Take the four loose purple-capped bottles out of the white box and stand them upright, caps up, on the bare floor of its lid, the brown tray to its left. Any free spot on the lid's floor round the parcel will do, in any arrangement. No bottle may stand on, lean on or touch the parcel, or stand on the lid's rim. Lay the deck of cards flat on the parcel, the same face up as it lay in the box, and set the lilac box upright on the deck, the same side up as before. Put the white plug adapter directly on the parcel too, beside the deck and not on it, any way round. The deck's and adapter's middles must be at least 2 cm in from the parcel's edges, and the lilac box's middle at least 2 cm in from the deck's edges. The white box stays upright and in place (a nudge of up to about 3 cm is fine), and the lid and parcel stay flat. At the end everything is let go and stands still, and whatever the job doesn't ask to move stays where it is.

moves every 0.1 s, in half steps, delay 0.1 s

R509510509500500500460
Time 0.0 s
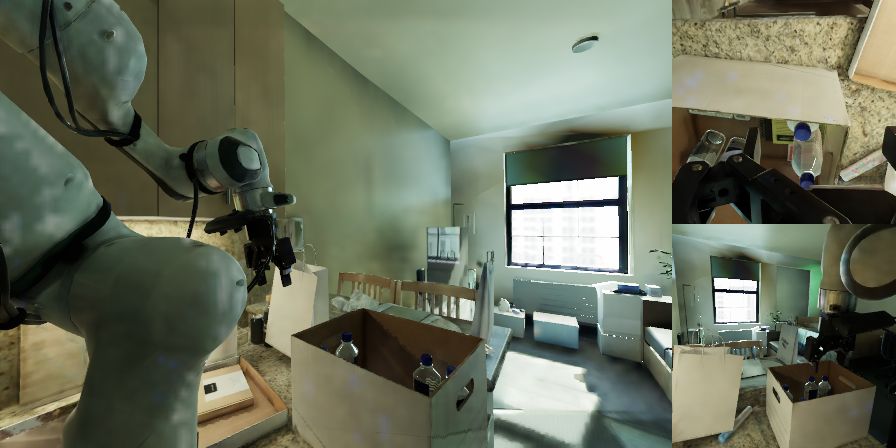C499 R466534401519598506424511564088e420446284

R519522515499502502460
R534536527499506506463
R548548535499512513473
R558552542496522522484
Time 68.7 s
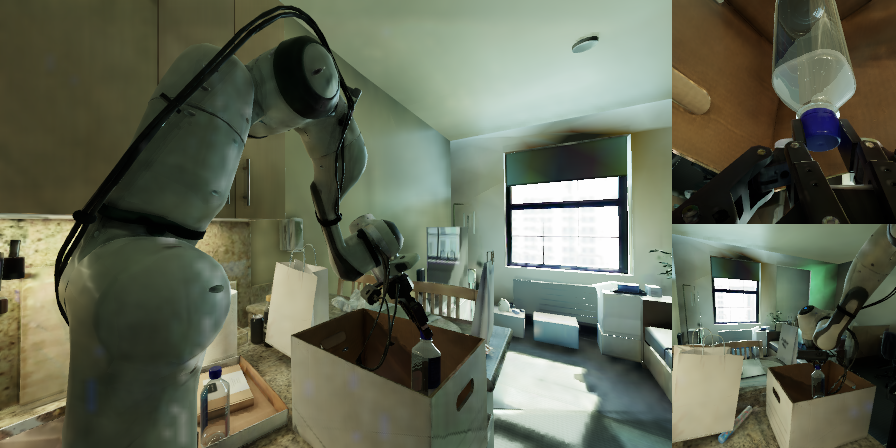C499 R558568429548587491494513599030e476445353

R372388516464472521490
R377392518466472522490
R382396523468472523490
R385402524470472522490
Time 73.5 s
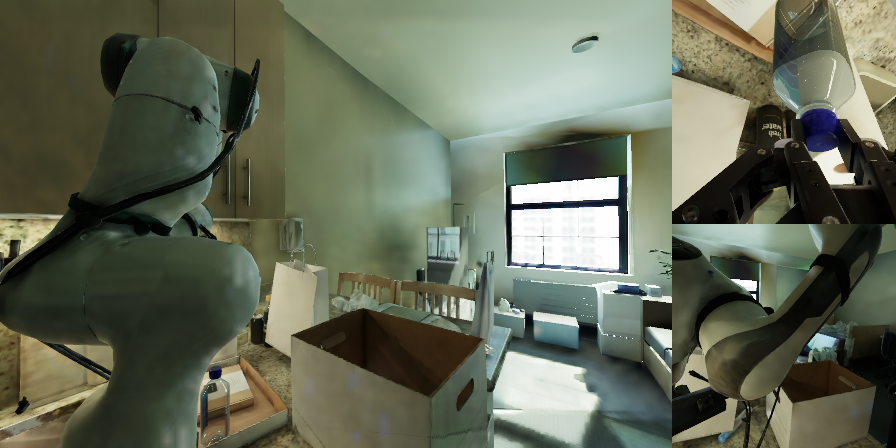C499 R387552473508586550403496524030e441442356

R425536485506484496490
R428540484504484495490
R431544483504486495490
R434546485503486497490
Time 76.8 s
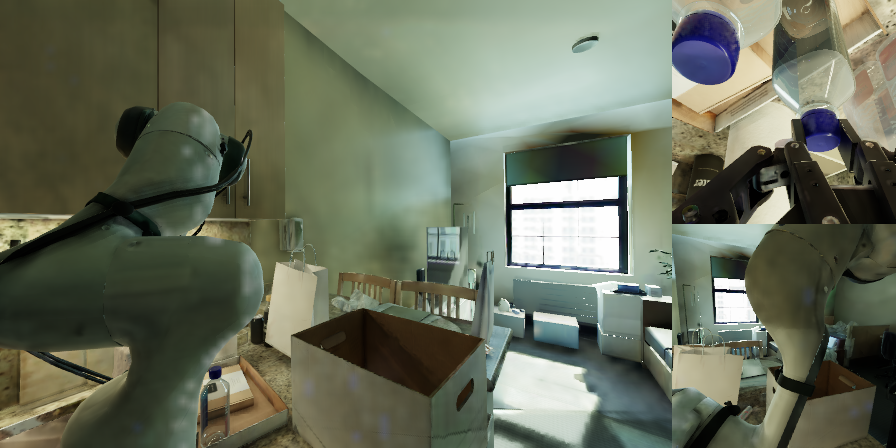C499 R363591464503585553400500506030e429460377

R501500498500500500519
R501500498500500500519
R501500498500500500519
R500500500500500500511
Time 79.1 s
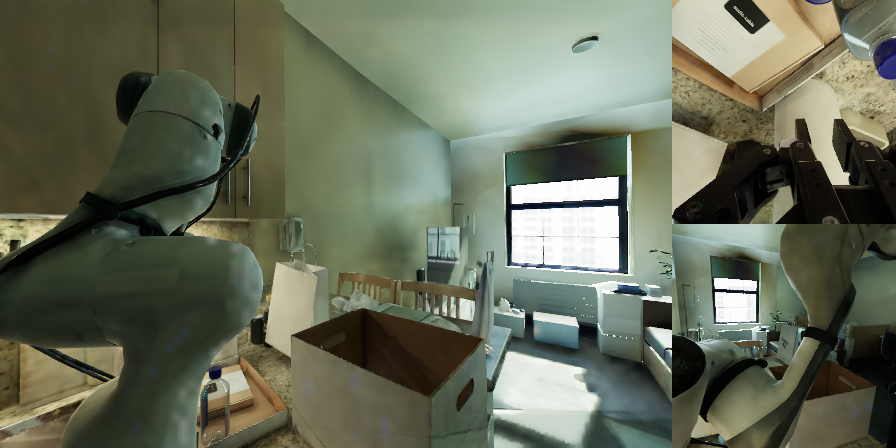C499 R382576465508587548401500515022e438449367

R595474465487506500500
R596474467488506501500
R598472468488506501500
R594472468488506501500
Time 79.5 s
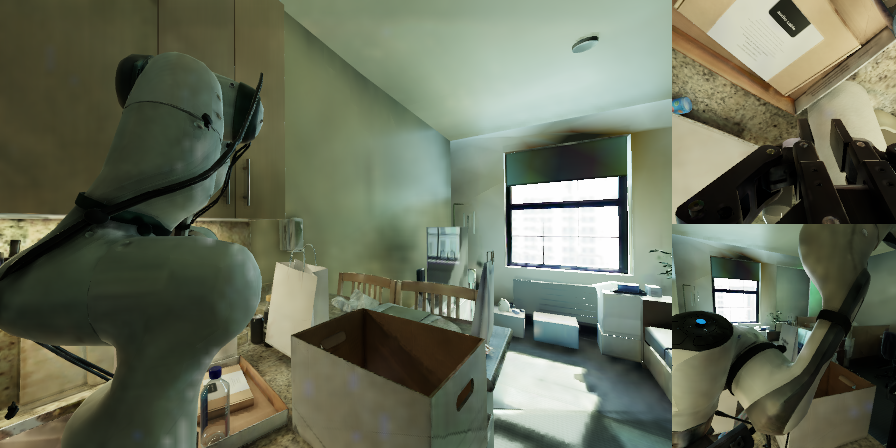C499 R396572463510590543402501521020e442444361

R596472469490506502500
R596472469490506502500
R593472470490504502500
R595472471492504503500
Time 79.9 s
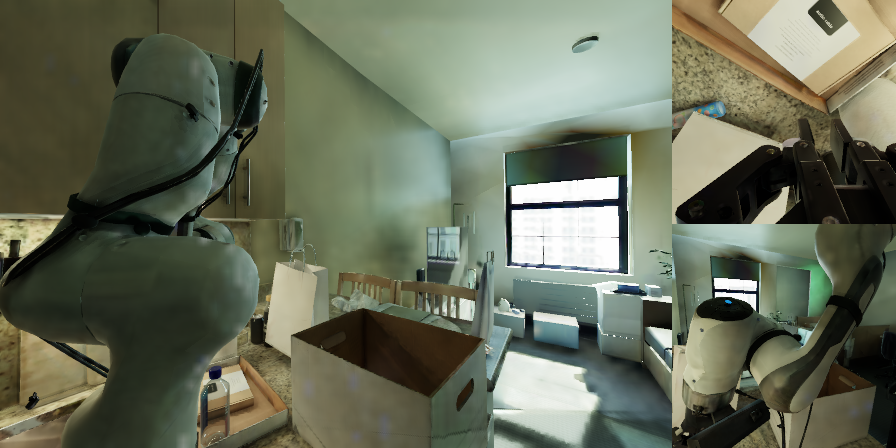C499 R410569461511592538403501526020e445441355

R595472471494504504500
R593474470494504504500
R593476470496506505500
R593476470496506505500
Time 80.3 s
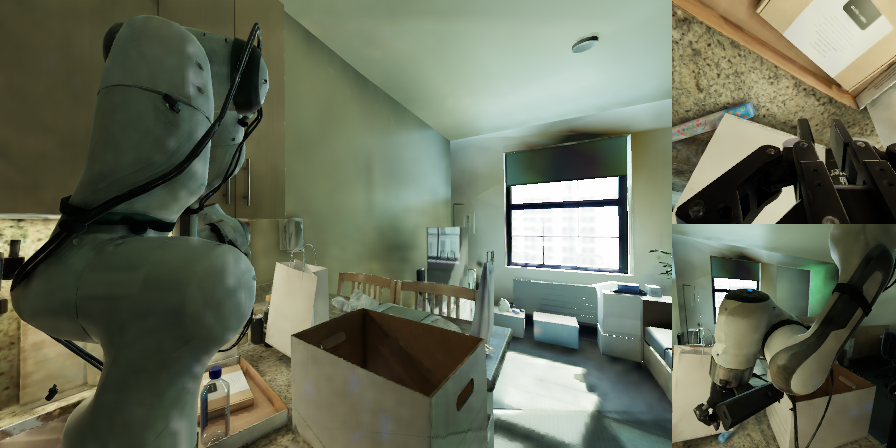C499 R424566459511593535405499530020e447438349

R590476471497504505500
R594476473497504505500
R596476474499504506500
R596478474501504507500
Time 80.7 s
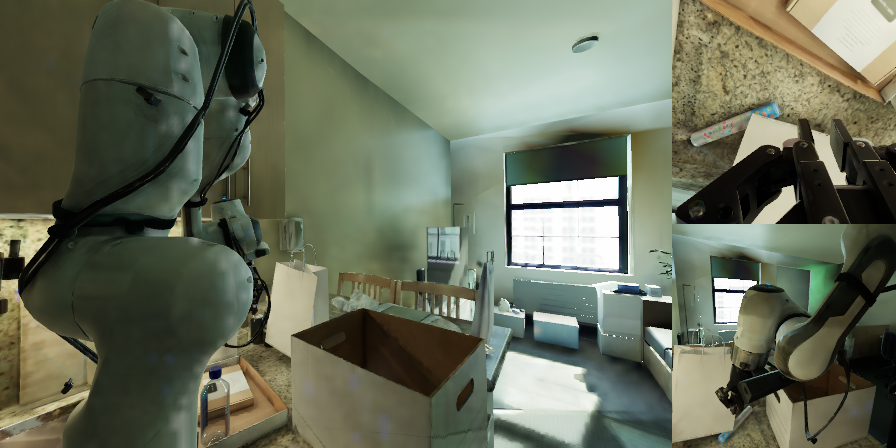C499 R437563457509594532406497535020e447436343

R598480474501504507500
R598480473503504508500
R596482474504504506500
R598484474504504506500
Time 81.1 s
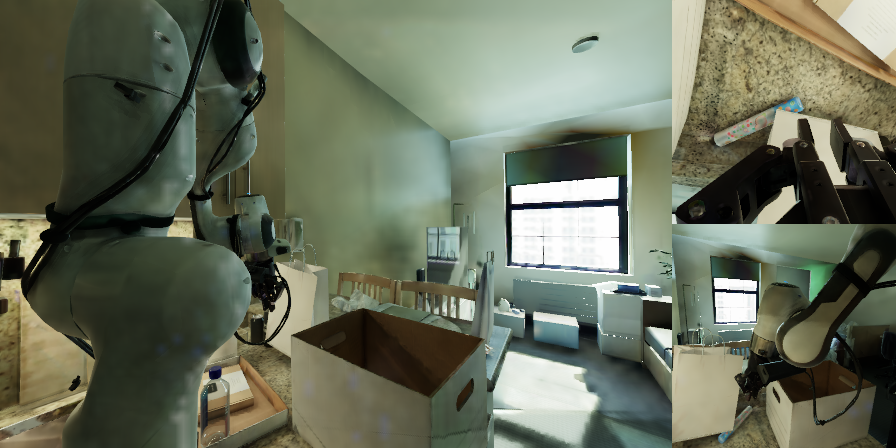C499 R451560455505594532408492539020e448435339

R598486474505504509500
R595488475505504509500
R597490476507504510500
R595494475507504508500
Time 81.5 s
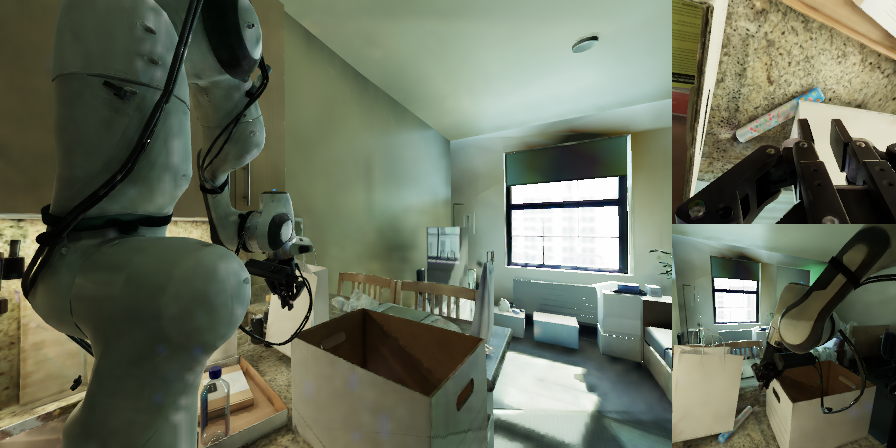C499 R463559453502594534410487542020e448434337

R591496478509504509500
R591500478509504509500
R591504478510504511500
R588508481510502511500
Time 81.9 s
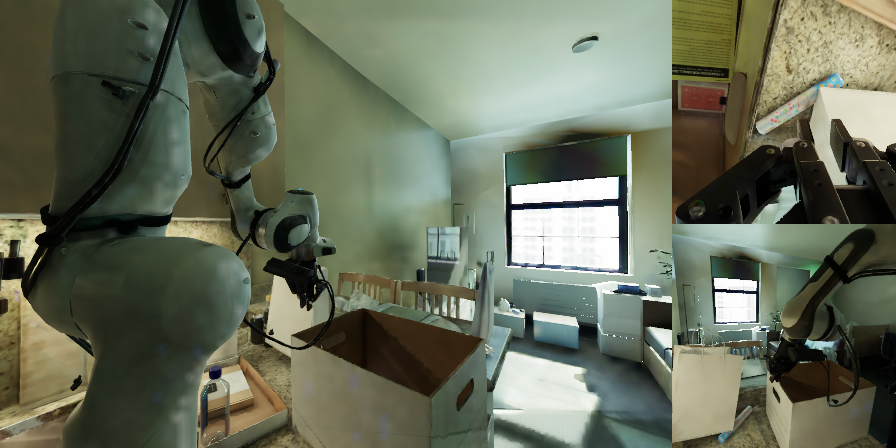C499 R479558450498593538413480546020e451434336

R588516485512502512500
R587522492512502512500
R585528497511502514500
R586538504513502515500
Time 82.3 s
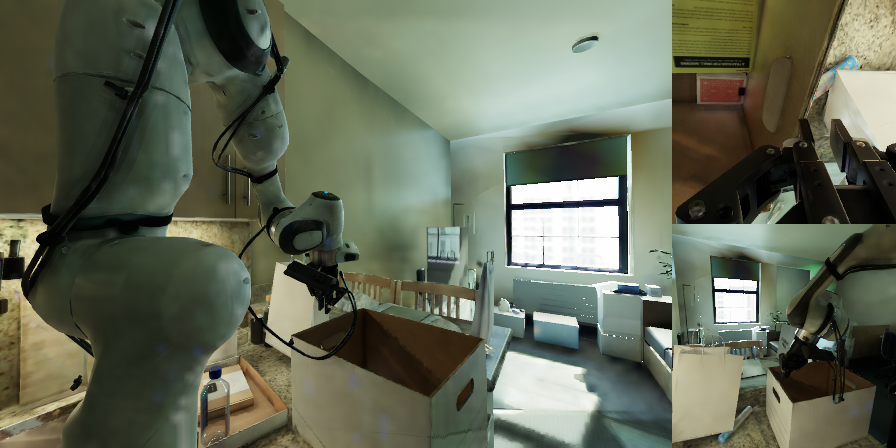C499 R491559447495590543416473548020e453434336

R588546510513502515500
R586552513513502515500
R583562516514504513500
R580570522514504513500
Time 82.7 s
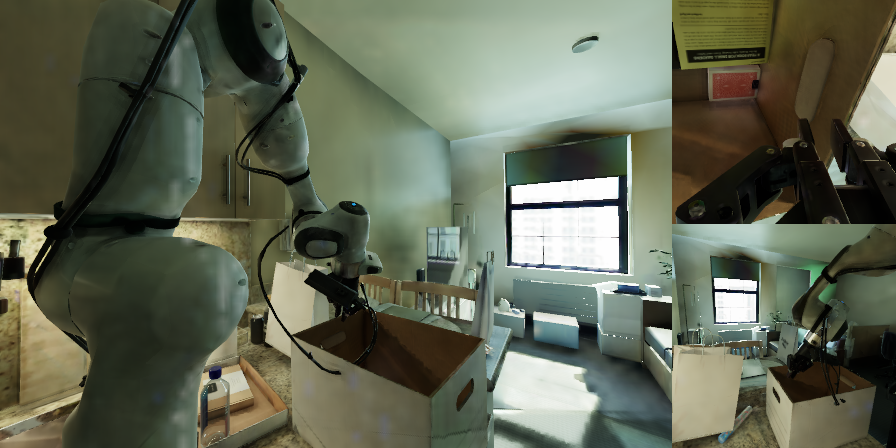C499 R505565445491586549421463549020e459436343

R573572523514504513500
R572578526513504510500
R568584529513504510500
R565584530513504510500
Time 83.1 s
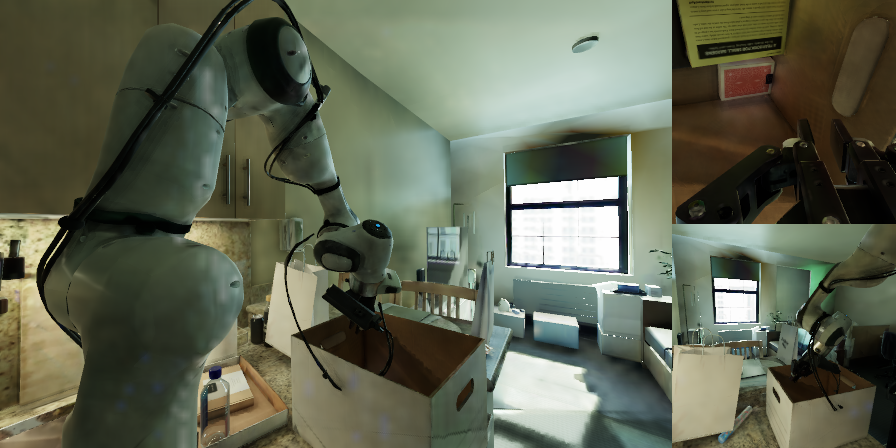C499 R514574446488583554425456550020e467441351

R563588531512504508500
R562592533512504508500
R557590533512504508500
R555594534512504508500
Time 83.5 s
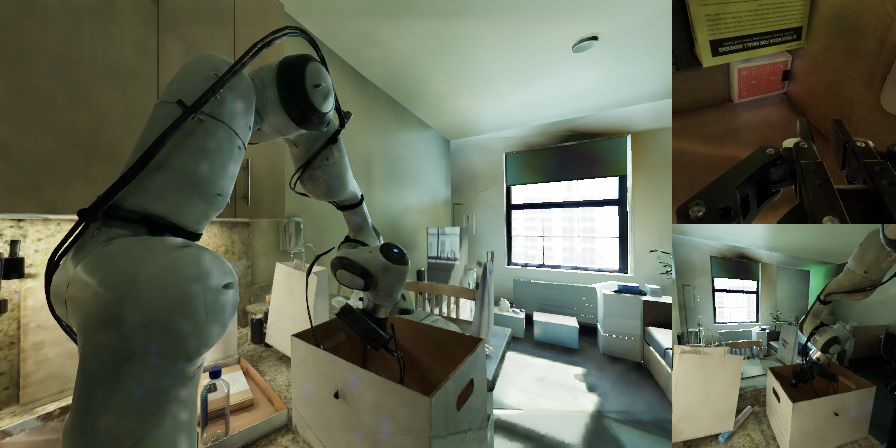C499 R522586449486580558429451550020e475448359

R555596534512504508500
R552594535513506506500
R549596536511506505500
R545598536511504505500
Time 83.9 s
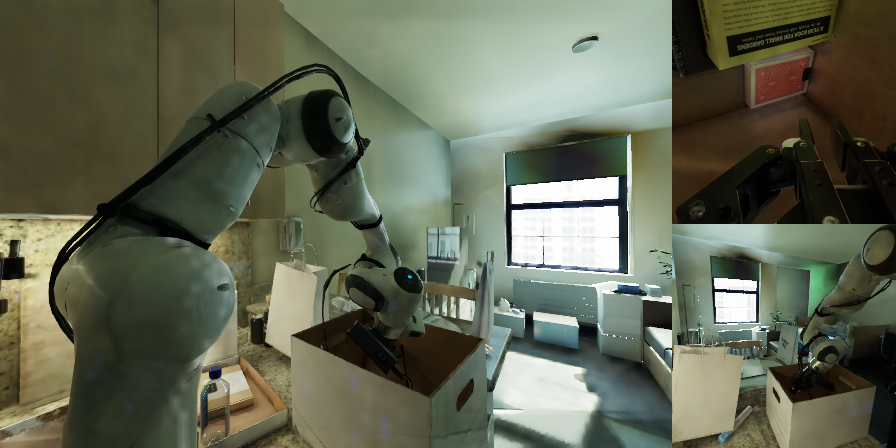C499 R528598452484578561432447551020e483458366

R541592536509504504500
R532572530510502502500
R527564528508502502500
R523554526508502502500
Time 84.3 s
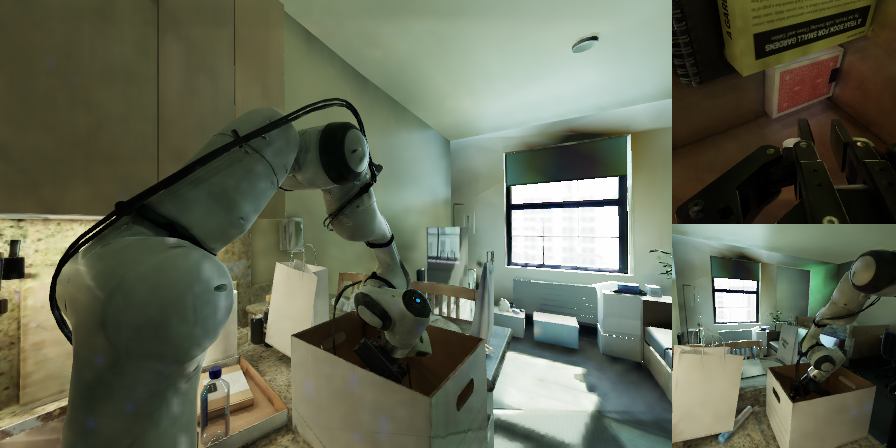C499 R532610456483577562434445551020e489467372

R520548524508502502500
R517544521508502502500
R514538517509502500500
R513534515507502499500
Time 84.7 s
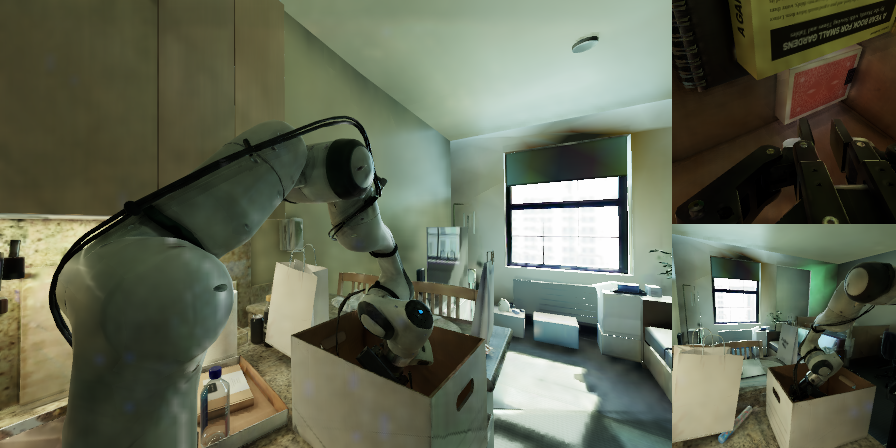C499 R534615458483576563435444551020e492473375

R512530512506502501500
R512528512506502501500
R512528512506502501500
R511528509506502501500
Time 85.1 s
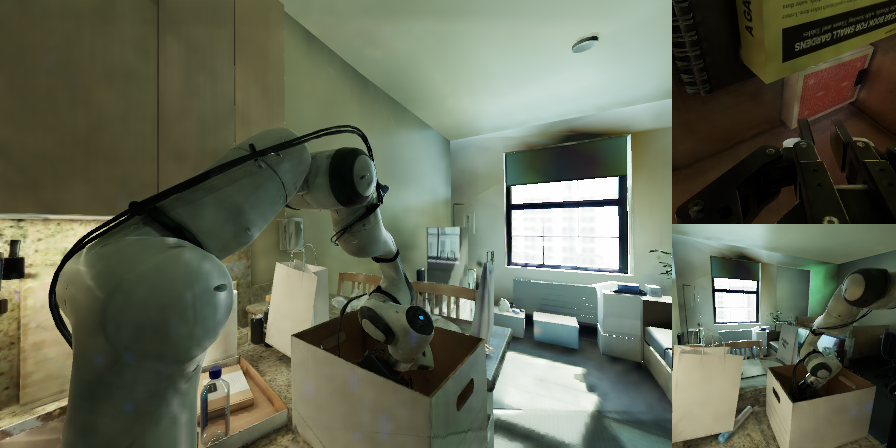C499 R534618459484576563435444551020e493476376

R509524509506502501500
R508518506506502501500
R506512505506500501500
R507510503506500501500
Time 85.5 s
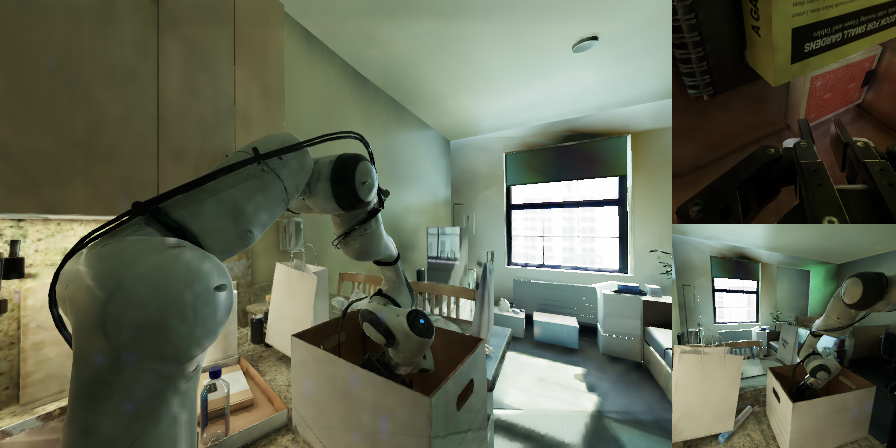C499 R535620460484576563435443551020e494478377

R505508503506500501500
R505510503506500501500
R504510502
R504508500
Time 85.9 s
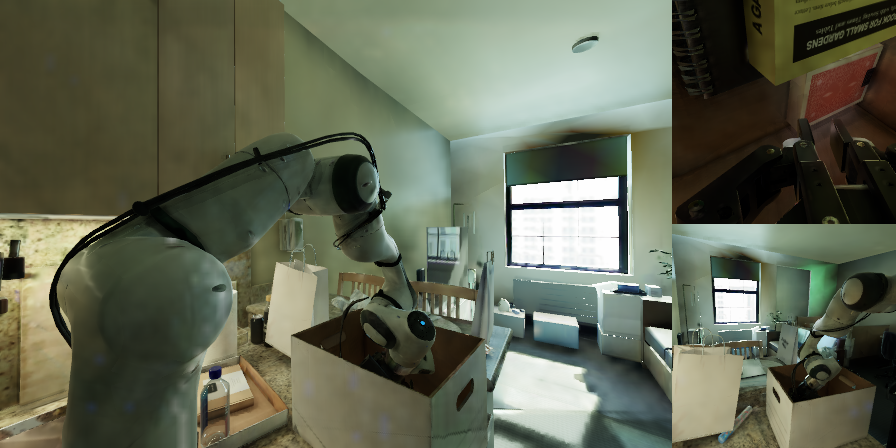C499 R535621460483575564435443550020e494479376

R502504501
hold
R498498504
R497496503
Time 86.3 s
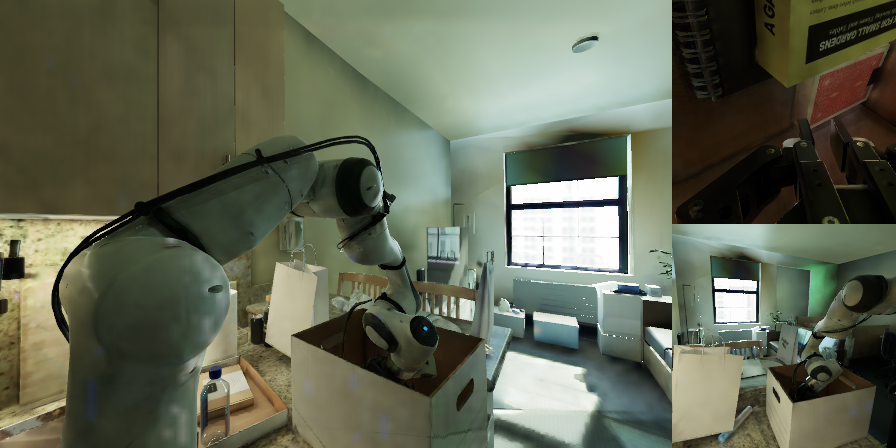C499 R536622460483574565435442549020e496480376

hold
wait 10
R502500496
R502500496
hold
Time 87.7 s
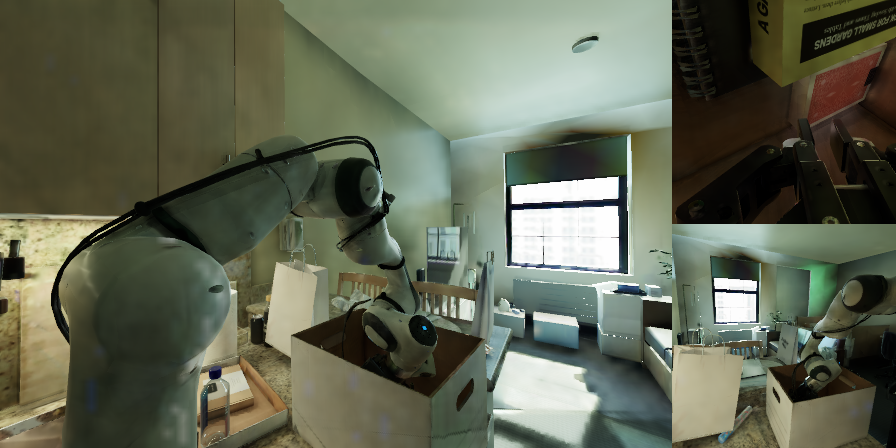C499 R535622461483574566435442549020e496480376

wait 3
R496514505
R494530513
R491536516
R492542516
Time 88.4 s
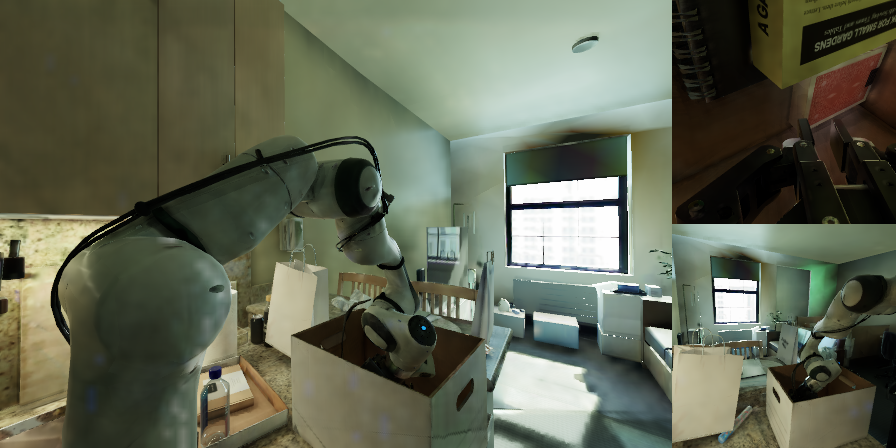C499 R535622461483574565435442549020e495480376

R499542517
R506538516
R508536512
R507534508
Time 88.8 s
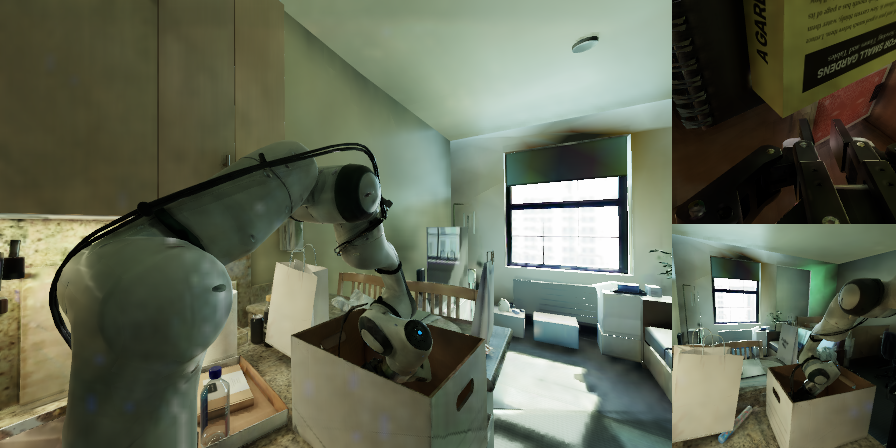C499 R533626461483574565436442550020e495482378

R504536502
R503538499
R500542496
R500542496
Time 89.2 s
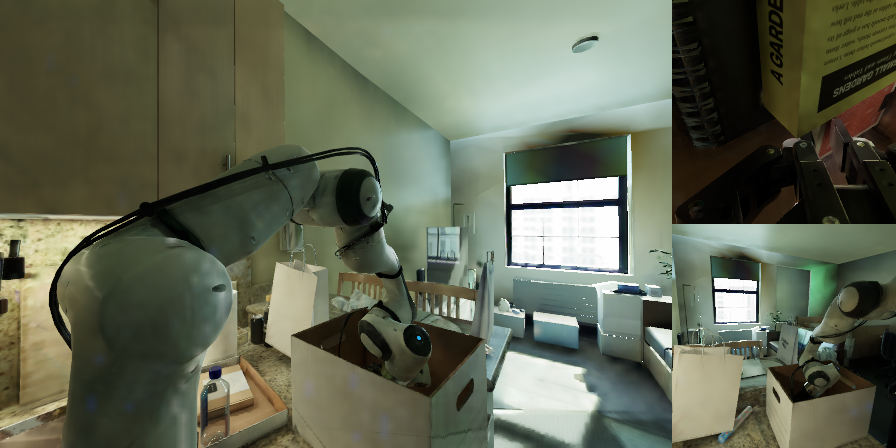C499 R532629461483574565436442551020e496484378

R505542489
R510542483
R515542476
R522542471
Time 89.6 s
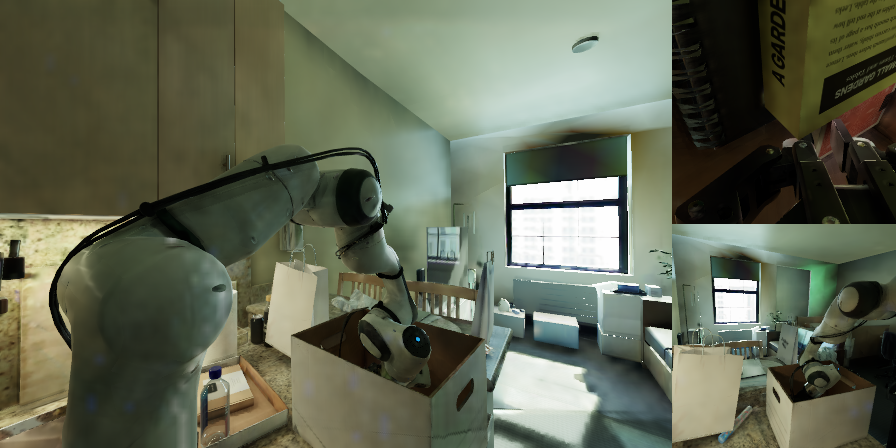C499 R532629461484574565436442550021e496484378

R527542466
R529542461
R530542459
R528542458
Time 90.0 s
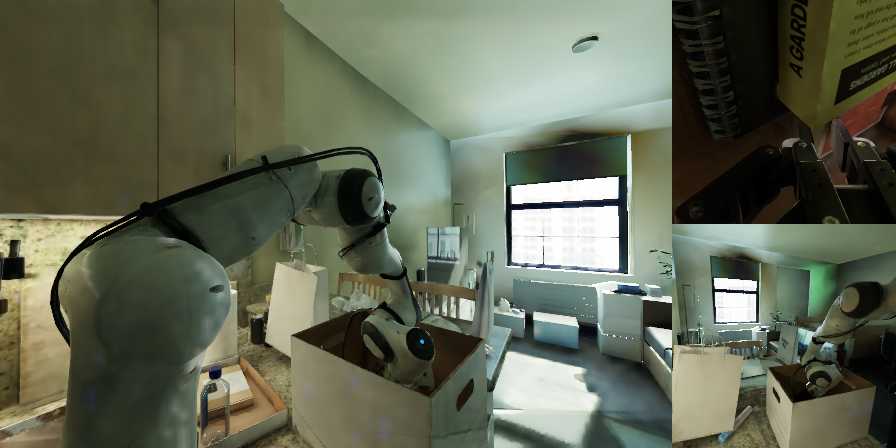C499 R535629459484573566437441550021e497484377

R526542457
R525542456
R525542454496494498500
R524542452496494498500
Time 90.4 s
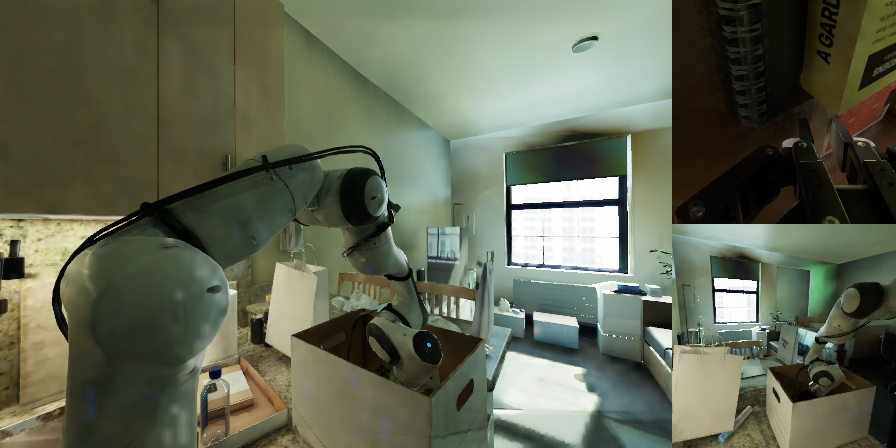C499 R538629457485573567437441550021e498484376

R520512476496494498500
R515484500496494498500
R506464511
R496444522
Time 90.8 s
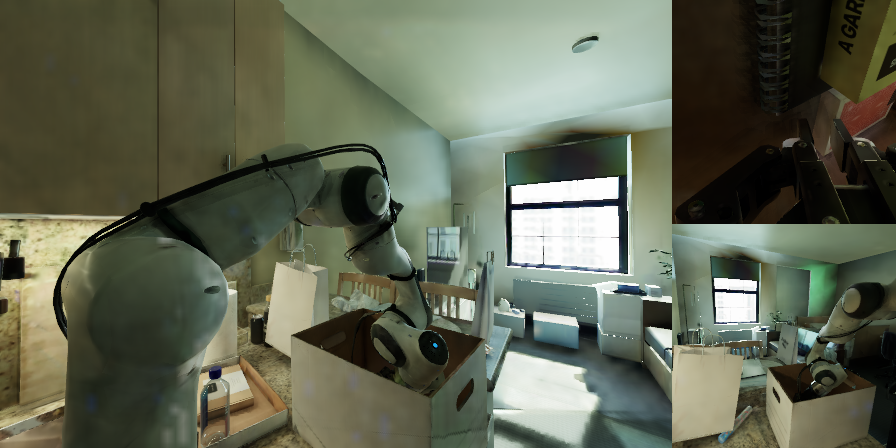C499 R540628455485574566436442550021e499483376

R493452519
R489470510
R489490499
R490502493
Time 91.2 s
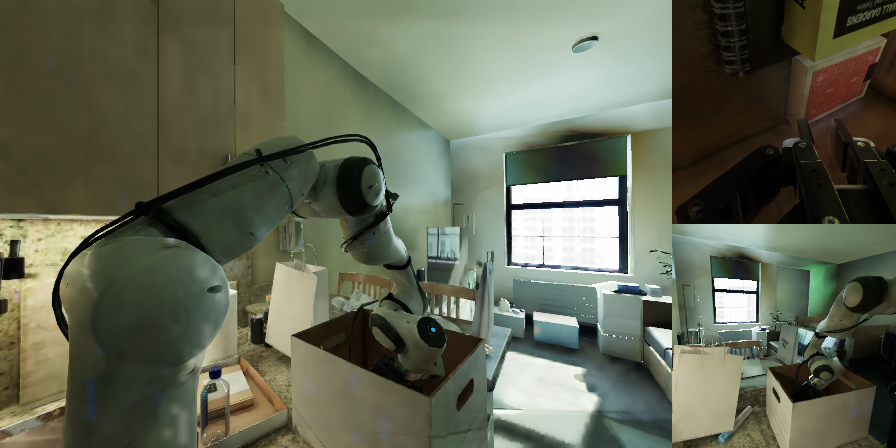C499 R541621459485573566435442549021e497480375

R493506492
R494504493
R497502497
hold
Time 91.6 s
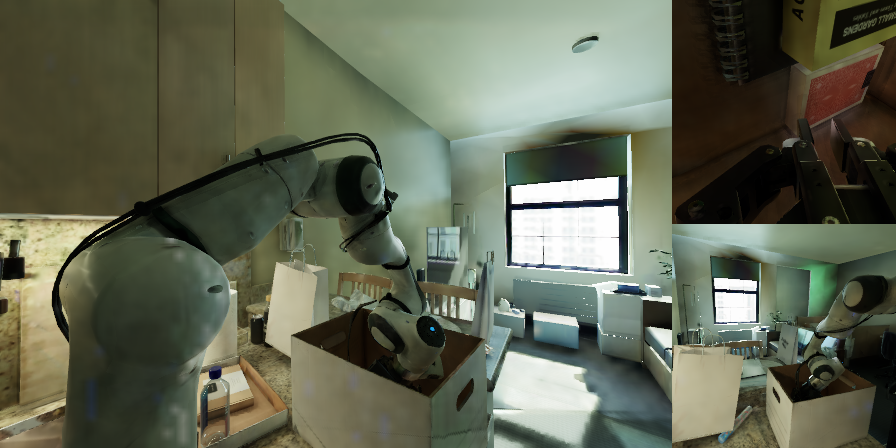C499 R540622458484574565435442550021e497480375

hold
hold
hold
hold
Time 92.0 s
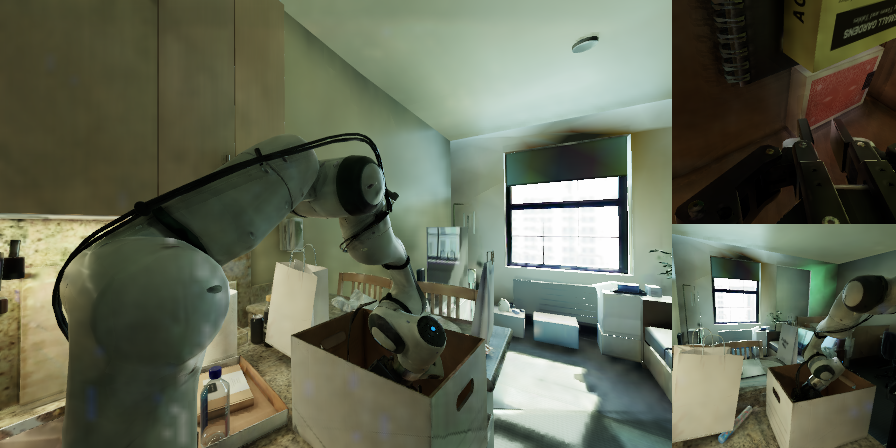C499 R540622457484574565435442550021e497480375

hold
hold
hold
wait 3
R487496514498504504479
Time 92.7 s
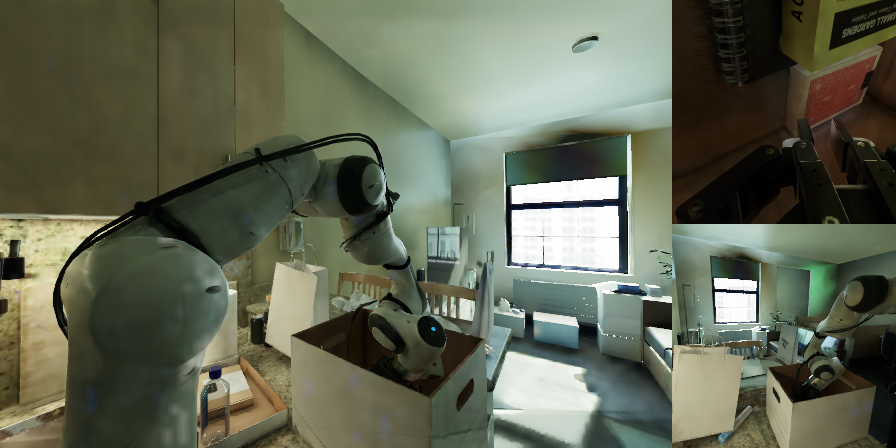C499 R540622458483574565435442550021e497480375

R472490527496508509479
R456494544493512515482
R447498553492514516493
R442504559492514518500
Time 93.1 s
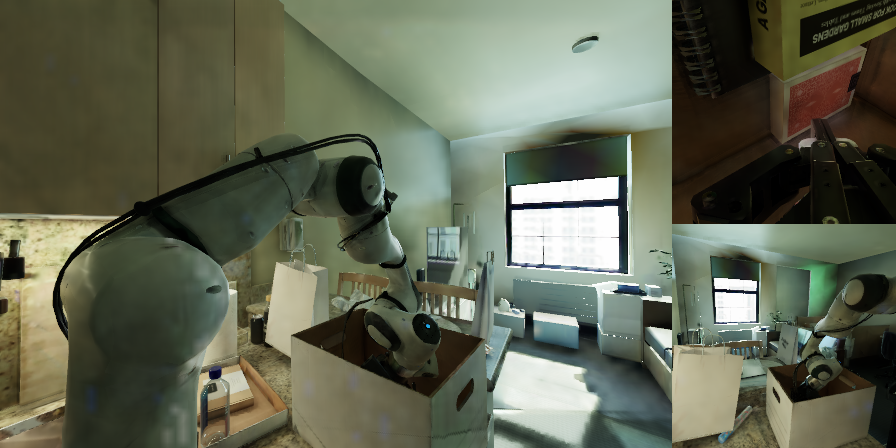C499 R536621461482574565440439553000e496479375

R444510560490514517500
R464512545491510514500
R472514542492510512500
R478518538492510512500
